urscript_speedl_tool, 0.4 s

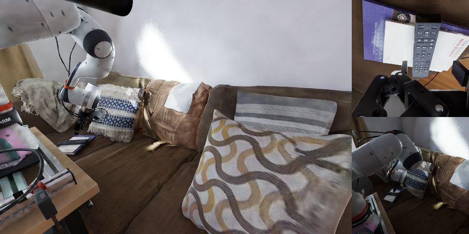R -655 467 831, -45 88 -14, 20 -5 -98, 70. Camera 585, 0 40 92, 100 1 0

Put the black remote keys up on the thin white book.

speedl(in_tool([-0.001, 0.000, 0.000, 0.00, 0.00, 0.00]), a=5)
rq_move(51)
